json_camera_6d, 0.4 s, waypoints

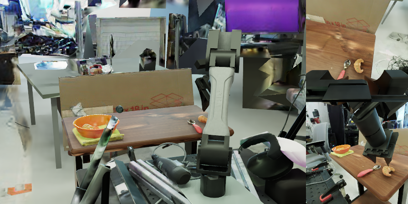R 217 21 1447, -34 57 75, 84 -17 51, 52. Camera 501, 0 -96 -28
{"arm": {"position": [0.217, 0.021, 1.447], "rotation": [-0.420, -0.804, 0.420, 0.841, -0.172, 0.512], "gripper": 0.052}}

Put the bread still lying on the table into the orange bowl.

{"arm": {"position": [0.201, 0.054, 1.490], "rotation": [-0.431, -0.797, 0.423, 0.827, -0.163, 0.538], "gripper": 0.053}}
